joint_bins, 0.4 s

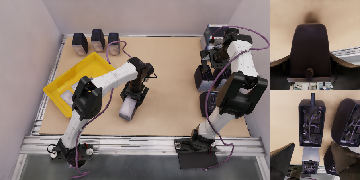R joints -21 101 92 -64 -7 -20, 340 -425 151, 29 0 -96, 0 -100 -1, 85. L joints -51 130 113 -80 3 -23, 219 0 73, -13 7 -99, -46 -89 -1, 62. Camera -117 -5 842, 47 -2 -88, -6 -100 -1

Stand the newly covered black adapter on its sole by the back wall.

132 134 109 158 132 143 241 128 125 125 130 127 128 117
